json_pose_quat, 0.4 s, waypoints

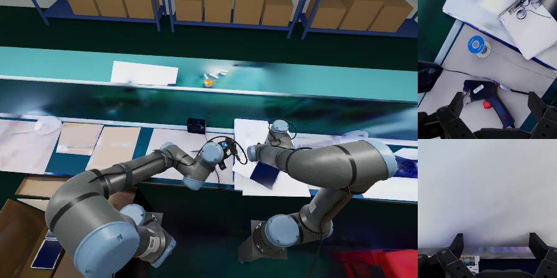R 441 -321 15, 0 0 -100, -45 -89 0, 88. L 338 -37 180, 47 -11 -88, -78 -52 -35, 87. Camera -186 -10 1079, 57 2 -82, 7 -100 2
{"right": {"position": [0.441, -0.321, 0.015], "rotation": [0.000, -0.973, 0.230, 0.001], "gripper": 0.088}, "left": {"position": [0.338, -0.037, 0.180], "rotation": [0.075, -0.838, 0.486, -0.236], "gripper": 0.087}}

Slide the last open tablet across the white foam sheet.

{"right": {"position": [0.414, -0.310, 0.016], "rotation": [0.000, -0.967, 0.255, 0.002]}, "left": {"position": [0.338, -0.037, 0.181], "gripper": 0.088}}
